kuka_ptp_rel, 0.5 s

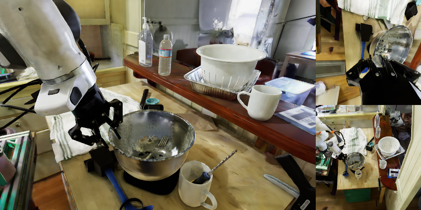R joints -33 -28 -1 -164 27 149 18, 351 -195 164, 35 8 -93, 90 26 35, 34. Camera 285 -588 467, 40 79 -46, 90 -43 4

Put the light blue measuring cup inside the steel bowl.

PTP_REL {A1 3.94, A2 6.28, A3 7.56, A4 5.67, A5 -0.71, A6 0.71, A7 2.60}
GRIP(33.7)
